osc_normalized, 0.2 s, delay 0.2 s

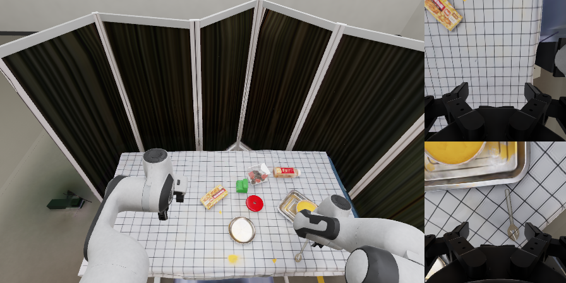R 301 -366 96, -2 7 -100, -78 -63 -2, 85. L 329 250 303, -1 3 -100, -100 1 1, 85. Camera -63 78 1123, 68 0 -74, 2 -100 2

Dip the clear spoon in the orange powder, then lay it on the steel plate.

[-0.040, -0.025, -0.036, -0.003, 0.003, 0.051, -1.00, 0.000, 0.000, 0.000, 0.000, 0.000, 0.000, -1.00]
